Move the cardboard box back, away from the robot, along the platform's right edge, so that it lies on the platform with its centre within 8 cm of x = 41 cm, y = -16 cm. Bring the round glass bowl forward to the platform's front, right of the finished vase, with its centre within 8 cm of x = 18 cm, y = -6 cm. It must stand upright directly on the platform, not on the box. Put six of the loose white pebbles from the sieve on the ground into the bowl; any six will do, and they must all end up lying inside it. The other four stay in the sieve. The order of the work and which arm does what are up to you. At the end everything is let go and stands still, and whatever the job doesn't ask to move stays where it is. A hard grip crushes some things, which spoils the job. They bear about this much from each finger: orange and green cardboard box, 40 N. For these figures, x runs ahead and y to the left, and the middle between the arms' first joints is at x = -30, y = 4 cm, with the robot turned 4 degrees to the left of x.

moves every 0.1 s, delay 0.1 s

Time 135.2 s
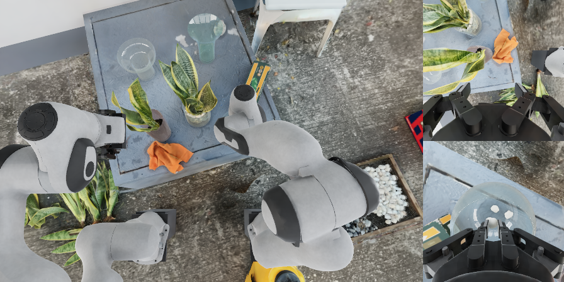C575 R524750335501600500425501434018e550613248 L422671298497598520502520402085e423624166

R500499498
R500499498
R500499498
R500499498
R500499498
R500499498
R500499498
R500499498
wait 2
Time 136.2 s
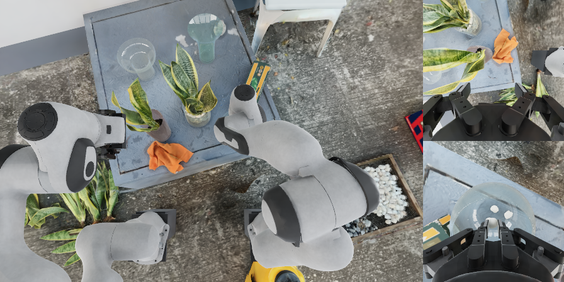C575 R524750335501600499425500434018e550613248 L422671298497598520502520402085e423624166

hold
hold
R501499499500500500514
R501499499500500500507
R501499499500500500507
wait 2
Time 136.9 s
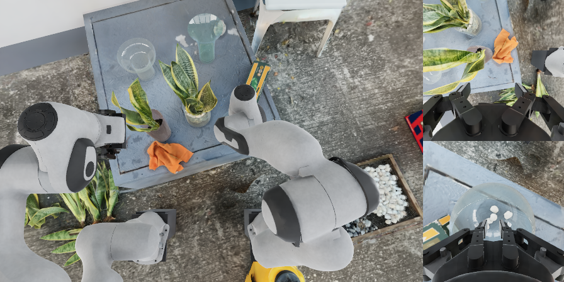C575 R524750334501600499425500434025e550613248 L422671298497598520502520402085e423624166

hold
hold
hold
hold
hold
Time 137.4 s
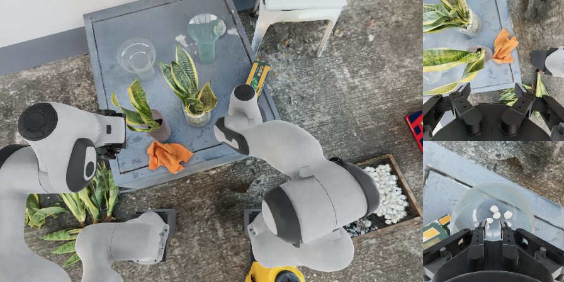C575 R524750335501600499425500434025e551613246 L422671298497598520502520402085e423624166

R500488499
R500476499
R501452500
R501432501
R508430500
R516436498
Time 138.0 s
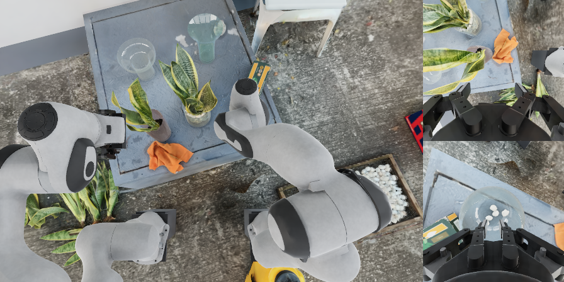C575 R525738334501600498425499434025e553611240 L422671298497598520502520402085e423624166

R531465492501501500500
R543490488501503500500
R558521482500504499500
R569542476500504499500
R574552473501504499500
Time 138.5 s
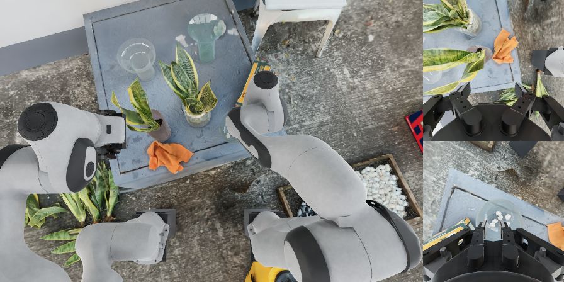C575 R540728329499600498423498437025e559608228 L422671298497598520502520402085e423624166

R576555471502504499500
R575554468502504498500
R574553468502504498500
R573554468502504497500
R573555467502503497500
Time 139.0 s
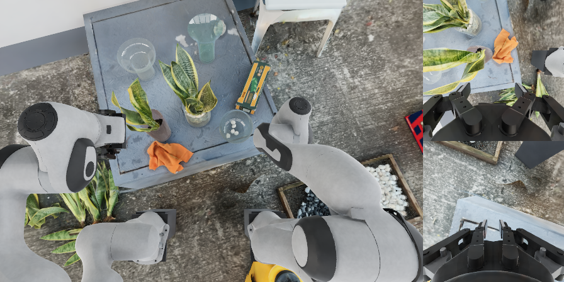C575 R569747315497600498418497442025e564608230 L422671298497598520502520402085e423624166

R573557465501503496500
R572558464500503497500
R571558462500504497500
R571559461500504497500
R572559459499503496500
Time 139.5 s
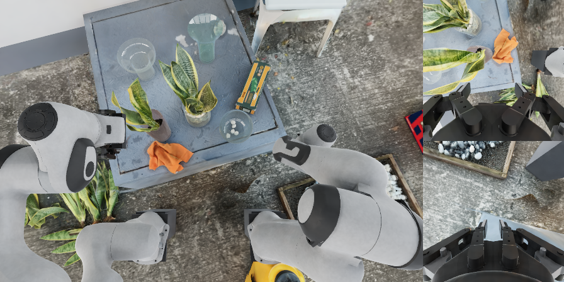C575 R596766300497600500415497447025e570611241 L422671298497598520502520402085e423624166

R571560456499503496500
R569560455498503497500
R568561456499503498500
R567561457499504498500
R566562457500504499500
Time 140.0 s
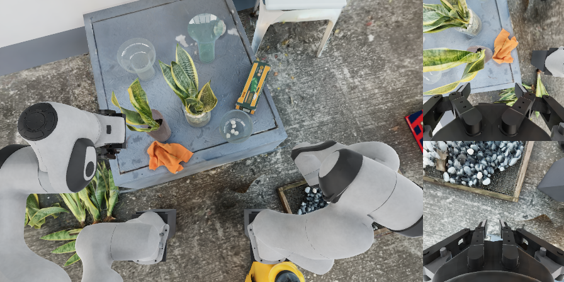C575 R619782281499600500413499450025e585620253 L422671298497598520502520402085e423624166

R563564457500504499500
R561566459500504499500
R550570469
R539574479
R524568494
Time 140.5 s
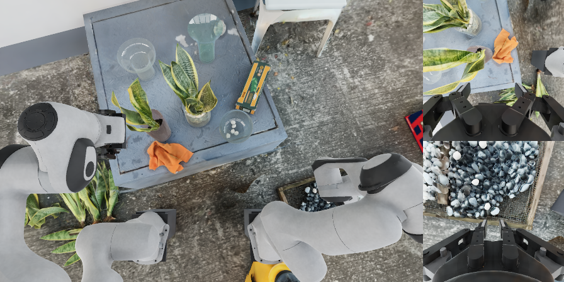C575 R641801261499600498410498457025e613636250 L422671298497598520502520402085e423624166

R514560504
R508546510
R506533512501498498500
R506521511502498498500
R506513509502498498500
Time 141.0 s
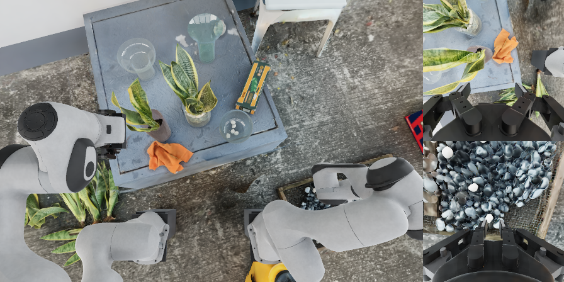C575 R644817259498600498410497457025e625652250 L422671298497598520502520402085e423624166

R506510508502498498500
R505509507501498498500
R505509507501498498500
R504509506501498498500
R504509505
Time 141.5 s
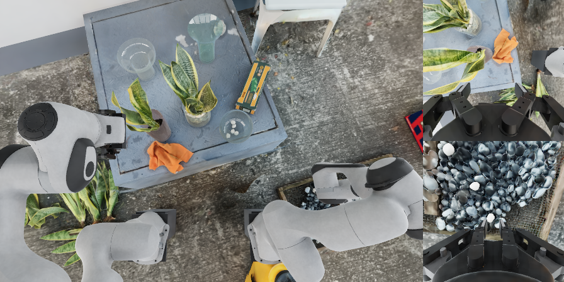C575 R645818260499600499410498456025e626653250 L422671298497598520502520402085e423624166

R502508503
R501506501
R501503501
hold
R501498500
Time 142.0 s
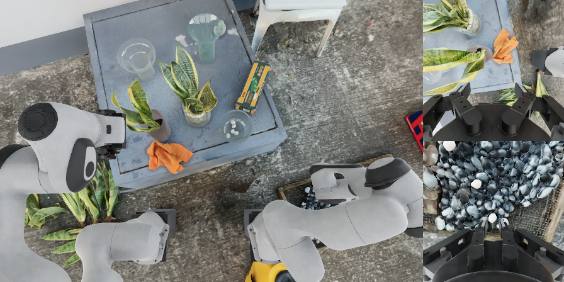C575 R645820261500600499411499455025e627656251 L422671298497598520502520402085e423624166

R500497500
R500497499
R500497499
R500497499
R500497499
R500497499
R499497499
R499497499
R499497499
R499497499
R498498499
R498498499
R497499499
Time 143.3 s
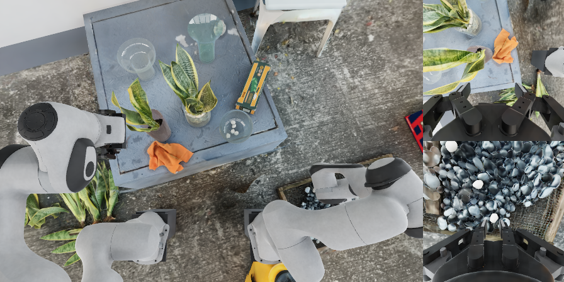C575 R646820261500600499410500455025e627656251 L422671298497598520502520402085e423624166

R498499499
hold
hold
hold
hold
R500510501500500500513
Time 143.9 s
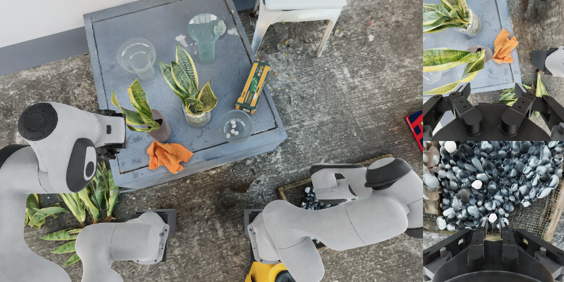C575 R645820260500600499411500455025e627655251 L422671298497598520502520402085e423624166

R499518502500500500513
R499523503500501500512
R500528503
R502529503
R504529504
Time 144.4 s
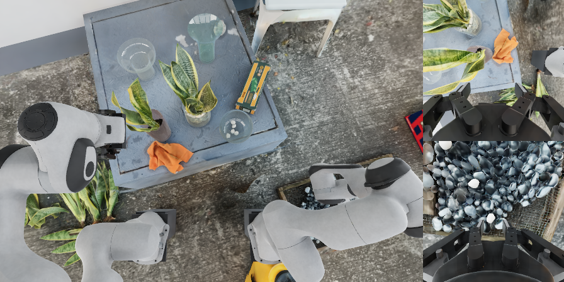C575 R644823260499600499410498456038e628658251 L422671298497598520502520402085e423624166

R505527504
R506525504
R506523503
R506522503
R505520503
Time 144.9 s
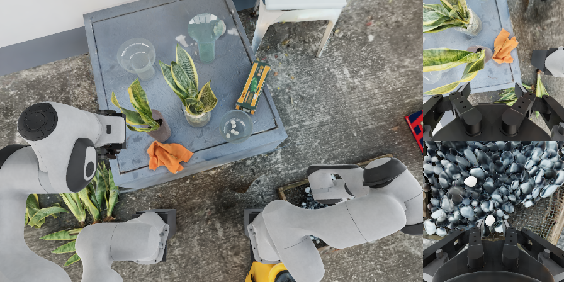C575 R644827261498600499410498456038e629662252 L422671298497598520502520402085e423624166

R505518503
R505515502
R505513502
R505512502
R505512502
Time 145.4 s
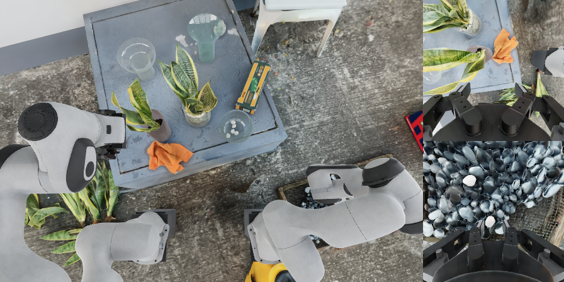C575 R644829261499600499410498456038e630665252 L422671298497598520502520402085e423624166

R504511502
R503509502
R502505501
R501501501
R500498501
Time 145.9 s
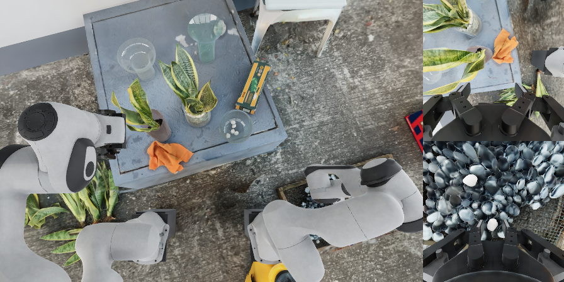C575 R645833261500600499410500456038e631668252 L422671298497598520502520402085e423624166

R500497501
R499497501
R499497502
R499497501
R499497501
R500497500
R500497500
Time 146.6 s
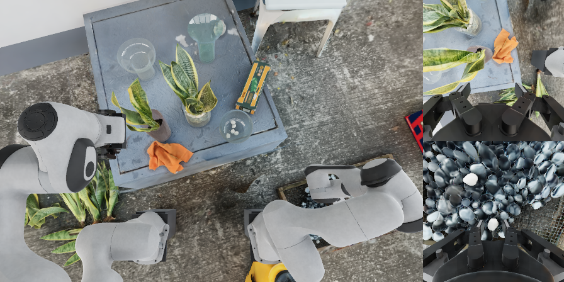C575 R645832261500600499410500456038e631668252 L422671298497598520502520402085e423624166

R500497499
R500497499
R499497499
R498498499
R497498499
R497499499
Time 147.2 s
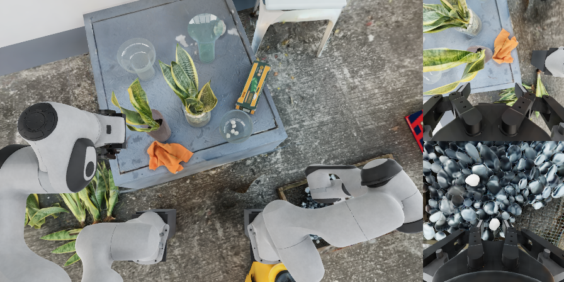C575 R646832261501600499410500456038e631668252 L422671298497598520502520402085e423624166

R497499499
hold
hold
hold
hold
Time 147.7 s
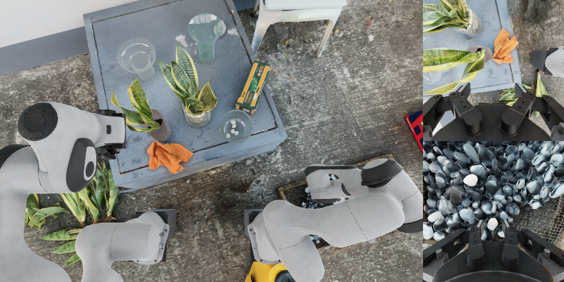C575 R645832261500600499410500456038e631668252 L422671298497598520502520402085e423624166

hold
R500501500500499500463
R500501500500499500463
R500501500500499500464
R500501500500500500479
R500501500500500500479
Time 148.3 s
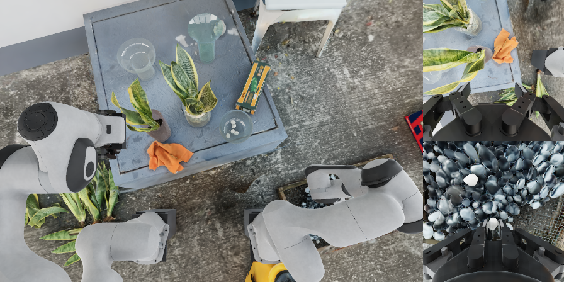C575 R645832261500600499410500456021e630665252 L422671298497598520502520402085e423624166

R500501500500500500479
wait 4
R500490500
R500479500
R495455505
R491435509
R477423521
R464417531
R450422541
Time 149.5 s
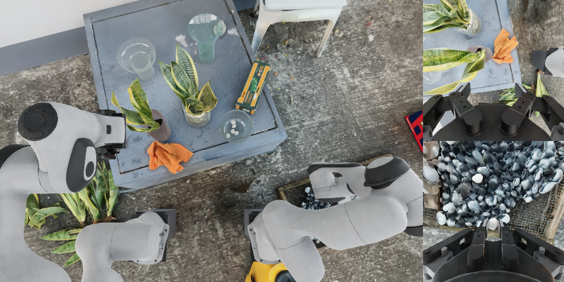C575 R643817265500600501411501455021e624654252 L422671298497598520502520402085e423624166

R441429547
R437436548
R437440547
R439442544
R442442542
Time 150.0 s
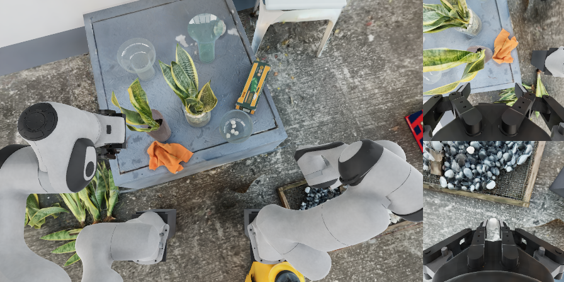C575 R619792285499600499411499453021e594629259 L422671298497598520502520402085e423624166

R441441542
R439441542501503499490
R436442541
R434443539
R434444537
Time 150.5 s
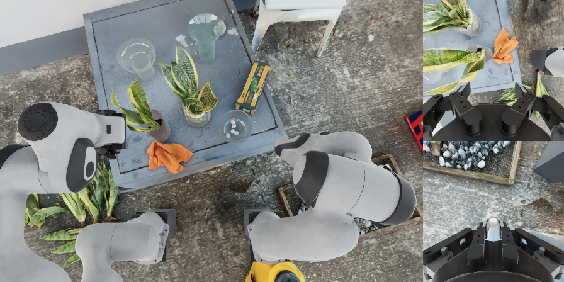C575 R599774301502600498411501454021e568616253 L422671298497598520502520402085e423624166

R434444536501502502490
R435444535501502502490
R435443536
R435443538
R433444538
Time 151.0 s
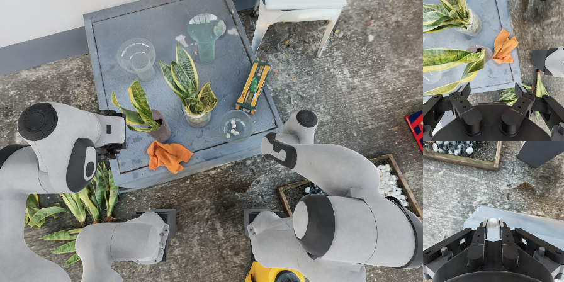C575 R571752315500600498411500455021e564609234 L422671298497598520502520402085e423624166

R431446537
R430448536
R429449534
R428449533
R432457529
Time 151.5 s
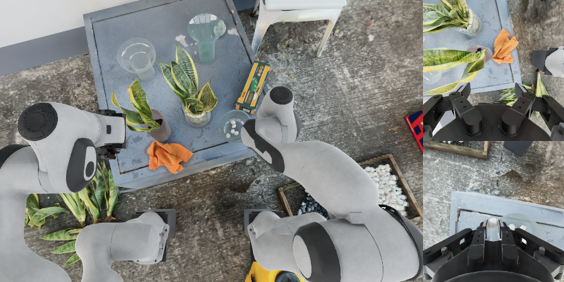C575 R545732327501600499411501454021e562607227 L422671298497598520502520402085e423624166

R437464526
R449486521
R458506517499502503490
R470523513498502502490
R478532511498502502490
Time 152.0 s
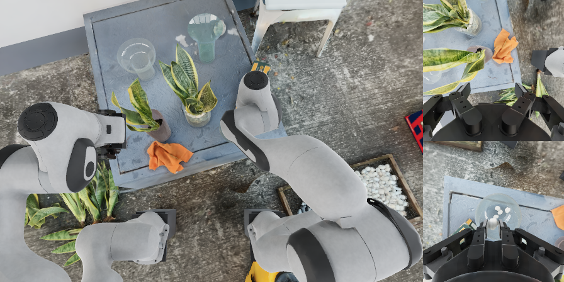C575 R529725332503600500411502454021e559608229 L422671298497598520502520402085e423624166

R483529512499503503490
R485522511500503503490
R486513510500502503490
R486505509500502503490
R486501509501502504490
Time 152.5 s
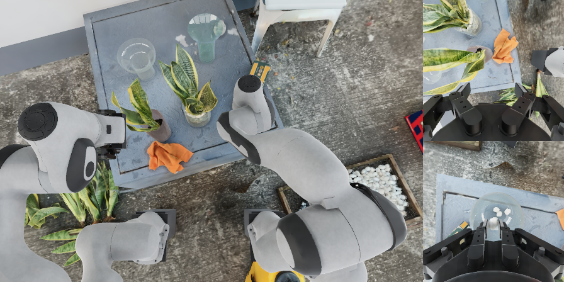C575 R528733332504600499411503454021e556609235 L422671298497598520502520402085e423624166

R486500509501502504490
R486501508501502504490
R486501508501502504490
R489502507
R492503505
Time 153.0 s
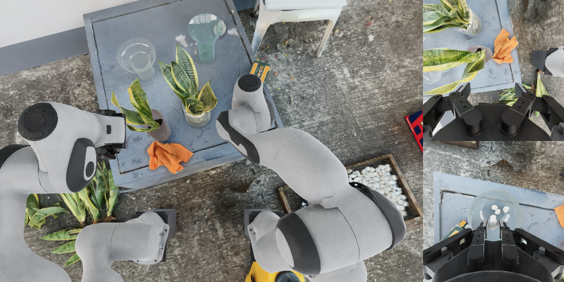C575 R526732333501600500410501455021e555609235 L422671298497598520502520402085e423624166

R496503503
R499502502
hold
hold
R502498499
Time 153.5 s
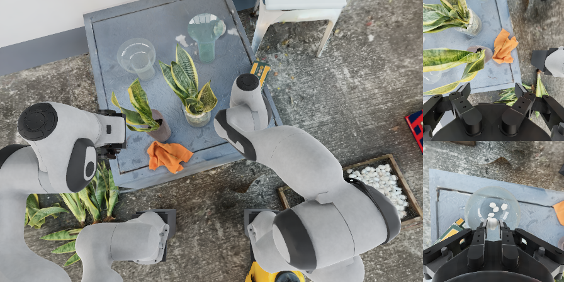C575 R524733335500600500410500456021e554609237 L422671298497598520502520402085e423624166

R502499499
R502499499
R502499499
R502499499
R501499499
